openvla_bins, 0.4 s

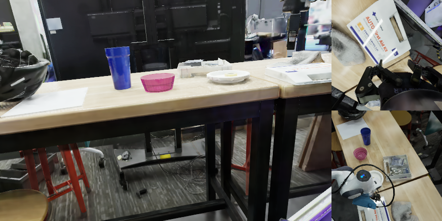R 413 -205 735, 5 94 34, -44 32 -83, 88. Camera 173, -8 -95 -32

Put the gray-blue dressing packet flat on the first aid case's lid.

103 119 151 131 164 142 255
